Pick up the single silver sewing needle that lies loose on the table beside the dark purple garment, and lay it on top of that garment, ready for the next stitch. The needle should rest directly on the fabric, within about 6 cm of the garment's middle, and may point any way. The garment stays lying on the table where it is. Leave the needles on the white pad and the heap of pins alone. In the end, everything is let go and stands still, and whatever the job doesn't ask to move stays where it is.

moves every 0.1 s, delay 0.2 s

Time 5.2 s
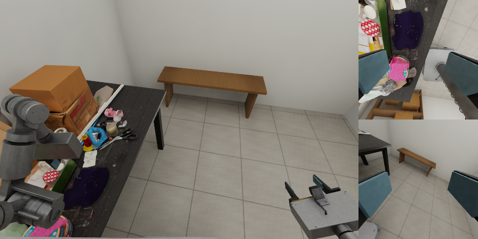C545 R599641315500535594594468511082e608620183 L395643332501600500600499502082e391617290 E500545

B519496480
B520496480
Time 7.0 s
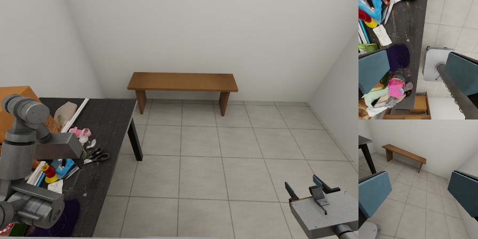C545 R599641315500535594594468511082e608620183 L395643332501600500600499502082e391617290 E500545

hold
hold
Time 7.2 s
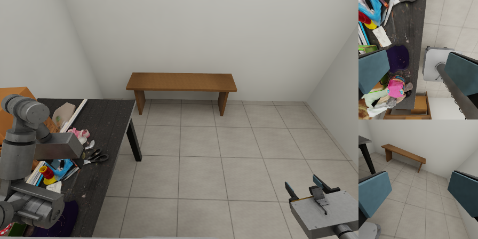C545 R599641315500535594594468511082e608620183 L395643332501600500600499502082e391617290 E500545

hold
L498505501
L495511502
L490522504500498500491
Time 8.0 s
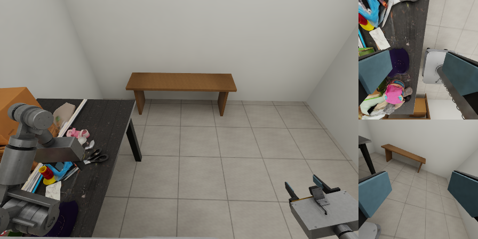C545 R599641315500535594594468511082e608620183 L392654335502600501600498504072e387620286 E500545

L480556506499496501488
L482558505499496500484
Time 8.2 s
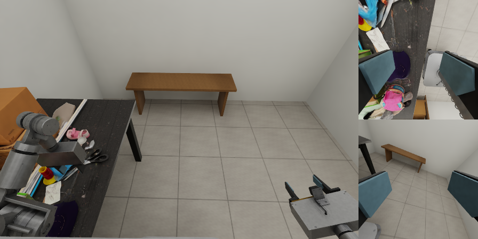C545 R599641315500535594594468511082e608620183 L388664337501600501600499506063e384622282 E500545

L484558505499496500488
L487555504499496501486
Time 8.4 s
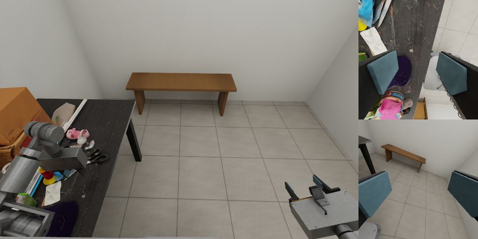C545 R599641315500535594594468511082e608620183 L384676339501600501600499509053e382624279 E500545

L490552502499497501489
L494545500500498500491
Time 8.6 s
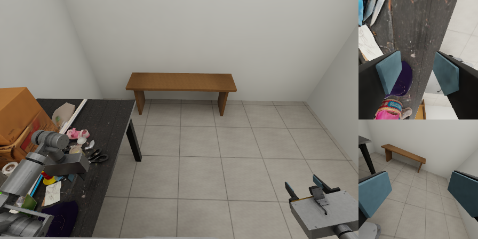C545 R599641315500535594594468511082e608620183 L381689341501600501599499512043e382624278 E500545

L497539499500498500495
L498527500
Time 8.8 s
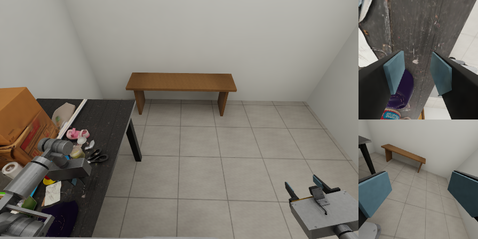C545 R599641315500535594594468511082e608620183 L379699341500600501599500515036e382624278 E500545

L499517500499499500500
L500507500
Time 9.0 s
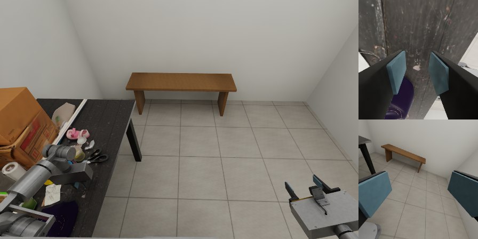C545 R599641315500535594594468511082e608620183 L378706341500600501599500516033e382624278 E500545

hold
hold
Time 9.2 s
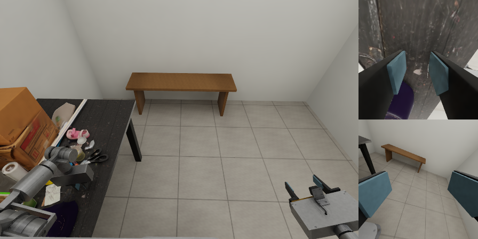C545 R599641315500535594594468511082e608620183 L377710341499600500599501517033e383624280 E500545

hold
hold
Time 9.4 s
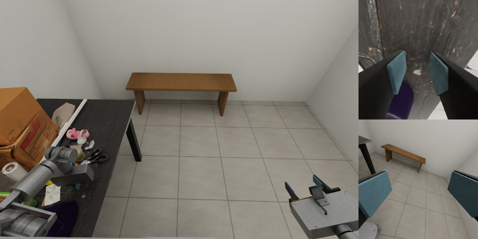C545 R599641315500535594594468511082e608620183 L377710341499600500599501517032e383624280 E500545

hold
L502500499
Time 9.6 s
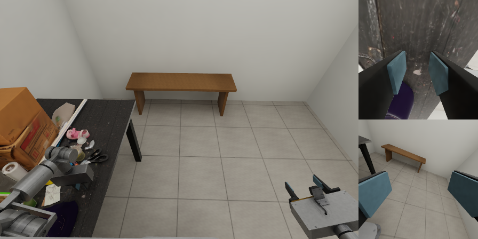C545 R599641315500535594594468511082e608620183 L377710341499600500599501517032e383624280 E500545

L503501497
L506501494500499500495
L508501491500499500495
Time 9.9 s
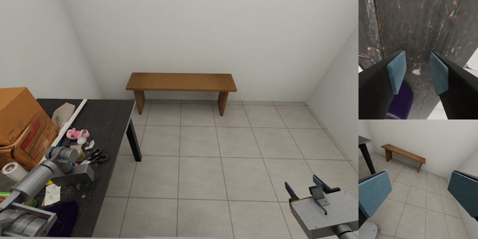C545 R599641315500535594594468511082e608620183 L378710341500600500599500517032e383624279 E500545

L511502489500499500494
L512502488500499500495
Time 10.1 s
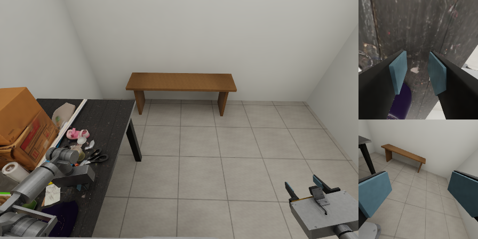C545 R599641315500535594594468511082e608620183 L379710340500600500599500517030e383625278 E500545

L512502487500499500494
L511502487500499500495
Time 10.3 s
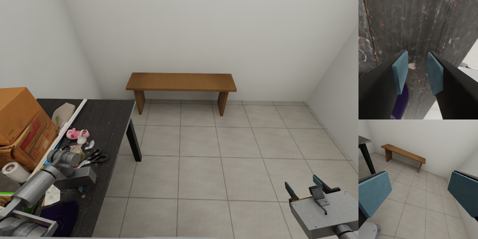C545 R599641315500535594594468511082e608620183 L382710337499600500598501518025e385627275 E500545

L511503489500500500494
L510504490
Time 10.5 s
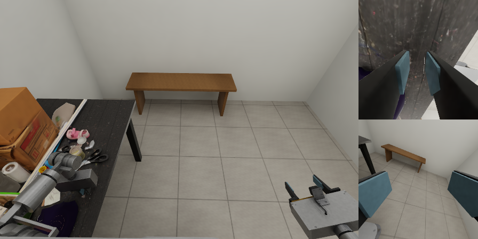C545 R599641315500535594594468511082e608620183 L384711335499600500598501519022e386629272 E500545

L507506493
L505509495
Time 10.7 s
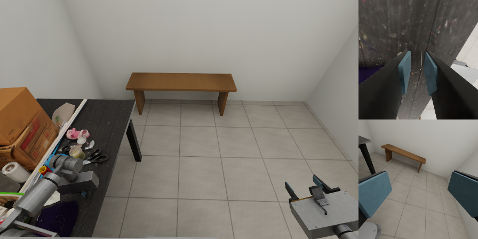C545 R599641315500535594594468511082e608620183 L386711332499600500598501519018e387630270 E500545

L502507497
L500506499
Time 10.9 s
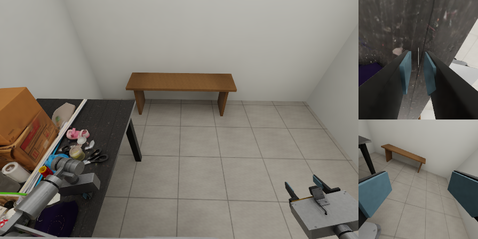C545 R599641315500535594594468511082e608620183 L387712331499600500598501519017e387631269 E500545

L500504500
L500503499
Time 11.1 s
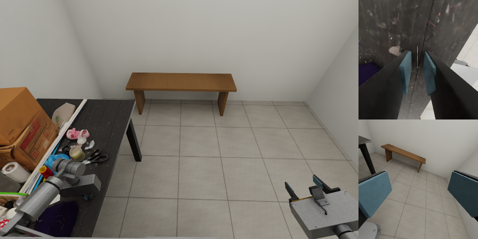C545 R599641315500535594594468511082e608620183 L388714331499600500598501519017e388631268 E500545

L500502500
L500502500
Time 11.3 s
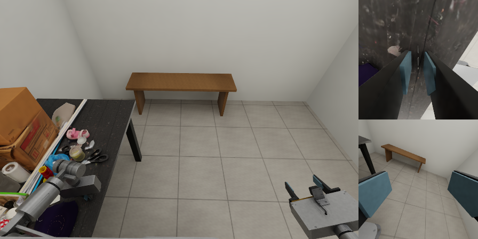C545 R599641315500535594594468511082e608620183 L388715330499600500598501519017e388631268 E500545

hold
hold
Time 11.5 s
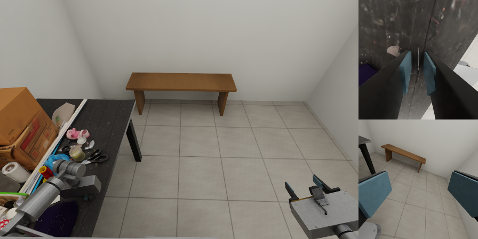C545 R599641315500535594594468511082e608620183 L388716330499600500598501519017e388631268 E500545

hold
hold
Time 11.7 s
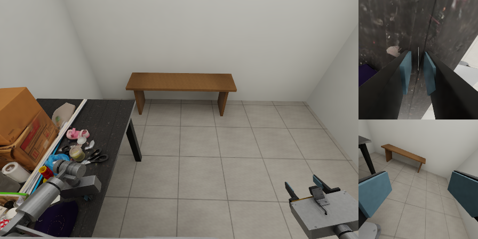C545 R599641315500535594594468511082e608620183 L388716330499600500598501519017e388631268 E500545

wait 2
L500500500500499500495
L500500500500499500495
L500500500500500500495
L501500500500500500495
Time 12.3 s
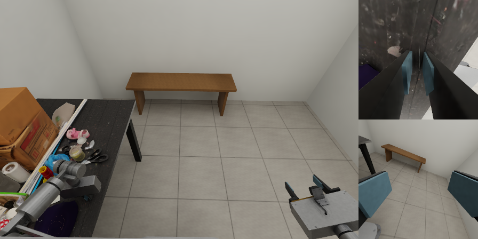C545 R599641315500535594594468511082e608620183 L387716330499600500598501519014e388631268 E500545

L501500500500500500495
L500500500500500500495
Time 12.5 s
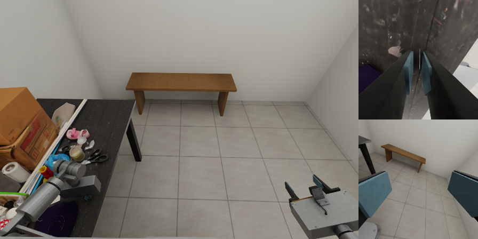C545 R599641315500535594594468511082e608620183 L387716330499600500598501519012e388631268 E500545

L500500500500500500495
hold
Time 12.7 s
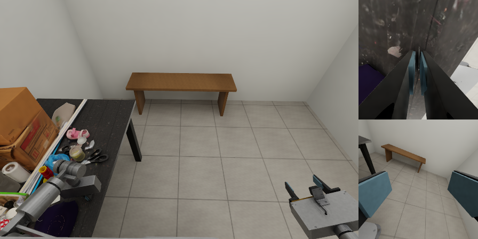C545 R599641315500535594594468511082e608620183 L387716330499600500598501519004e388631268 E500545

hold
hold
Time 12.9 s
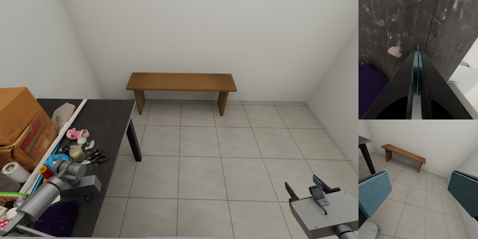C545 R599641315500535594594468511082e608620183 L387716330499600500598501519000e388631268 E500545

hold
L500499500
L500497500
L500489500
L500481500
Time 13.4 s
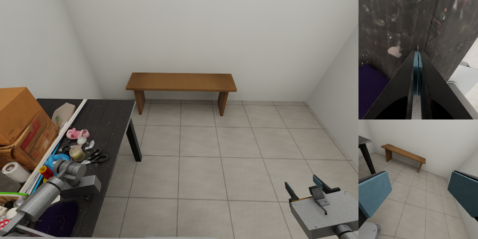C545 R599641315500535594594468511082e608620183 L387715330499600500598501519000e388631268 E500545

L500476501
L499474501
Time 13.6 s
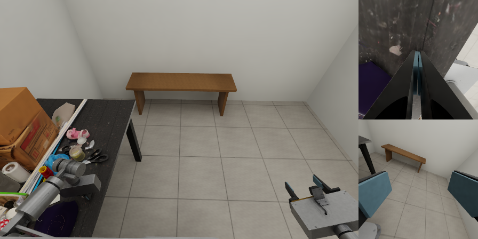C545 R599641315500535594594468511082e608620183 L388712331499600500598501519000e388632268 E500545

L499481501
L500488501
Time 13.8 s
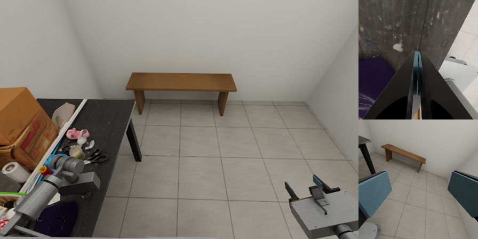C545 R599641315500535594594468511082e608620183 L389709331499600500598501519000e388632268 E500545

L500494500
hold
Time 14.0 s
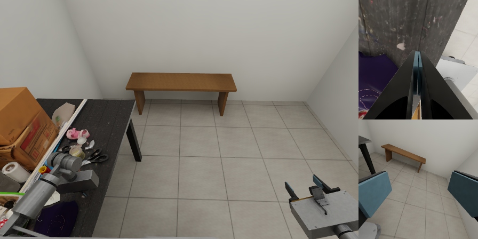C545 R599641315500535594594468511082e608620183 L389704331499600500598501519000e388632268 E500545

hold
hold
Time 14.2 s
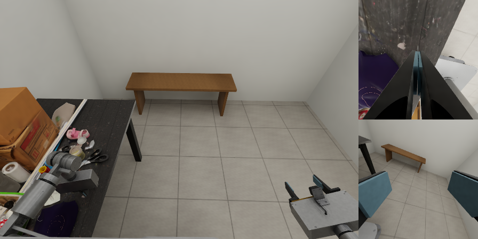C545 R599641315500535594594468511082e608620183 L389703331499600500598501519000e388632268 E500545

L497497496
L494494492
L488491483
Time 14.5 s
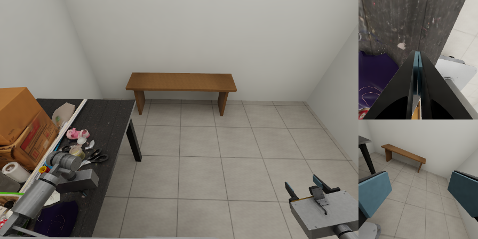C545 R599641315500535594594468511082e608620183 L388703330499600500598501519000e388632267 E500545

L482490476
L477491468
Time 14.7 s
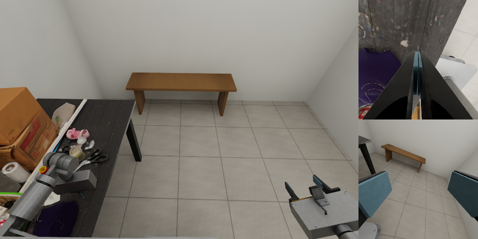C545 R599641315500535594594468511082e608620183 L387701328499600500598501519000e386632265 E500545

L474492463
L471496459
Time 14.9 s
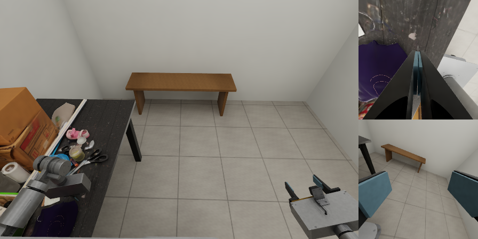C545 R599641315500535594594468511082e608620183 L384699324500600500598500519000e385633261 E500545

L470499457
L471503458
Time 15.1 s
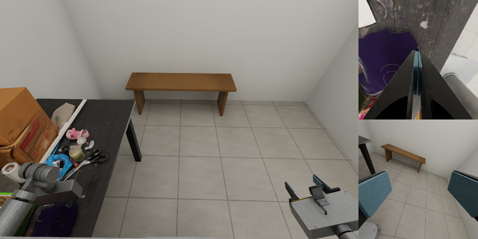C545 R599641315500535594594468511082e608620183 L378697317500600500598500519000e381634254 E500545

L472507460
L477513467
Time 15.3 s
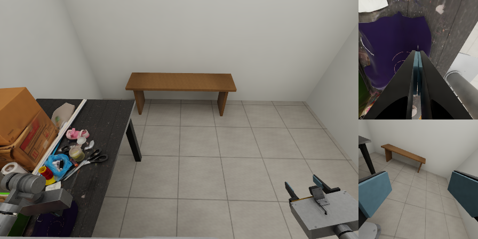C545 R599641315500535594594468511082e608620183 L371697306500600500598500519000e377635244 E500545

L482517473
L489516484
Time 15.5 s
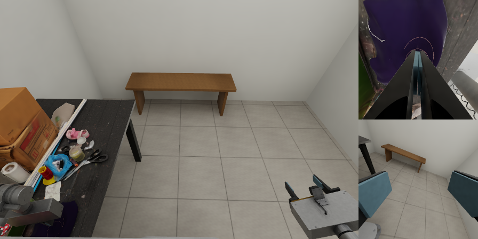C545 R599641315500535594594468511082e608620183 L365699298500600501598500519000e374634236 E500545

L495514492
L499508497
